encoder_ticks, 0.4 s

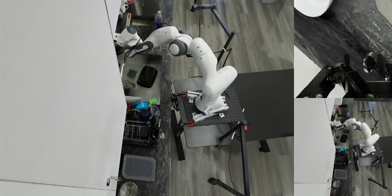R joints -58 65 25 -68 -20 160 -68, 681 -557 94, 50 -22 -84, -39 81 -45, 50. Camera 528 568 1369, -6 -45 -89, -99 11 1
1391,2783,2327,1270,1819,3868,1276,50

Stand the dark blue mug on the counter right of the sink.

1338,2640,2335,1052,1820,3939,1312,50
